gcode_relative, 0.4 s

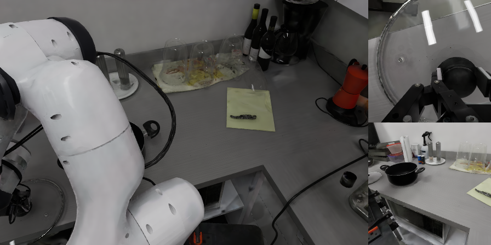R 198 462 52, 0 0 -100, -10 100 0, 47. Camera -176 -84 874, 69 2 -73, 3 -100 0

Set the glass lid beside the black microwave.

G91 G1 X0.0 Y-0.1 Z0.0 A0.1 B-0.1 C0.0 S66.1
